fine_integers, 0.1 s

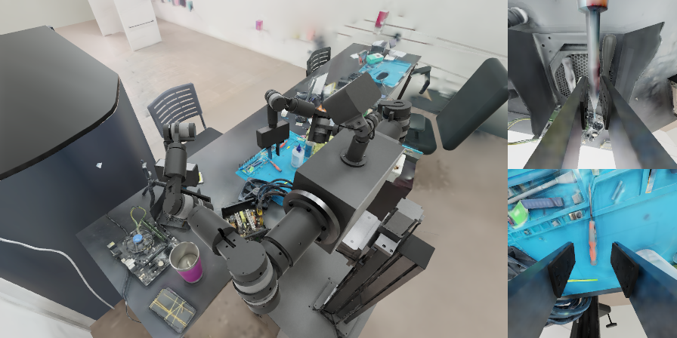R 398 -177 73, -16 5 -99, -25 -97 -1, 38. L 509 283 90, -8 11 -99, -84 -54 1, 11. Camera -127 517 905, 47 -49 -73, -72 -69 0
39785,-17724,7305,-30780,3847,2635,3845,50927,28348,8969,-26976,14815,1847,1104

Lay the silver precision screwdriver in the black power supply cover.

39642,-17840,7025,-30786,3871,2710,3924,51068,28436,6330,-26693,14792,2223,0
